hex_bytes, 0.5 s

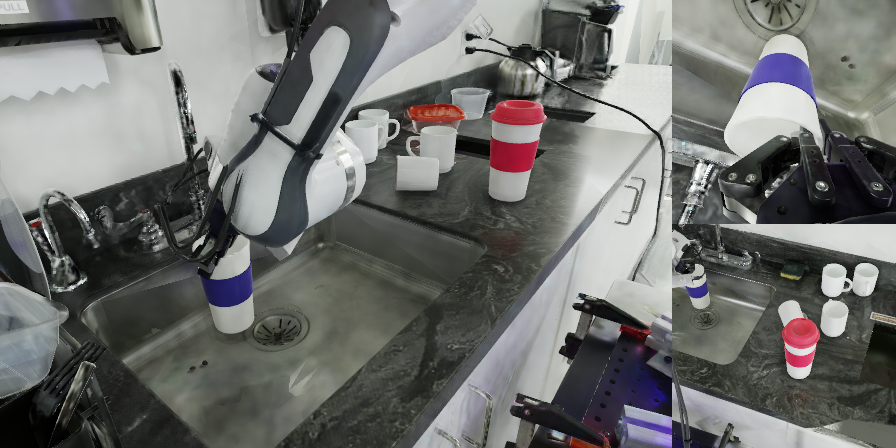R -214 378 593, -46 86 22, -28 9 -96, 10. Camera 384, -2 46 89, 100 4 0

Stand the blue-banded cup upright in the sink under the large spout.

82480D848800800800FFD
